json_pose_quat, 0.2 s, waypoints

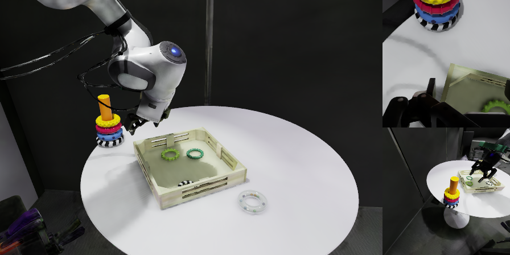R 577 174 116, 4 56 -83, 100 -8 -1, 88. Camera 183 -484 522, 60 64 -47, 73 -68 0
{"arm": {"position": [0.577, 0.174, 0.116], "rotation": [0.201, -0.704, -0.648, -0.212], "gripper": 0.088}}

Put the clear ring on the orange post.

{"arm": {"position": [0.575, 0.133, 0.115], "rotation": [0.204, -0.702, -0.647, -0.215]}}
